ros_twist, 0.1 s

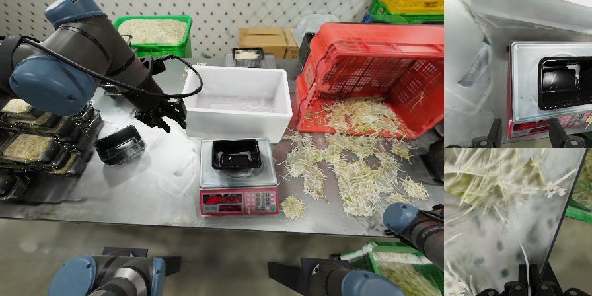R 177 -612 15, 0 0 -100, -95 -31 0, 6. L 395 151 327, 3 -30 -95, 6 -95 31, 50. Camera 78 -9 742, 52 4 -86, 5 -100 -2

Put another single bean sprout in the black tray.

right_twist: {linear: {x: -0.007, y: -0.001, z: 0.115}, angular: {x: 0.00, y: 0.00, z: 0.00}}
right_gripper: {position: 0.006}
left_twist: {linear: {x: 0.000, y: 0.000, z: 0.000}, angular: {x: 0.00, y: 0.00, z: 0.00}}
left_gripper: {position: 0.050}
